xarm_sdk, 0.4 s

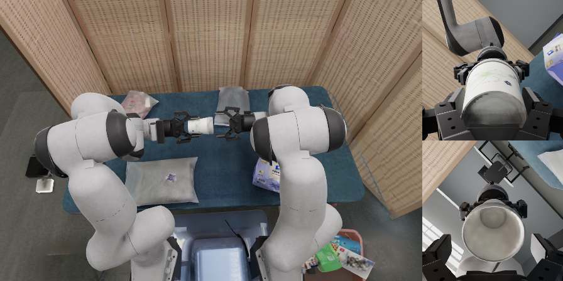R 469 -6 248, -7 100 2, -71 -3 -70, 85. L 462 78 245, 6 -100 0, -68 -4 -73, 62. Camera -165 14 1121, 54 0 -84, 0 -100 -1
right.set_servo_cartesian([468.9, -6.2, 247.7, -88.4, 45.4, 5.1])
right.set_gripper_position(849)
left.set_servo_cartesian([461.7, 77.6, 244.9, -90.1, -43.1, -176.6])
left.set_gripper_position(623)

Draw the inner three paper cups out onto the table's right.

right.set_servo_cartesian([467.4, 10.3, 243.6, -90.0, 46.0, 3.5])
left.set_gripper_position(620)
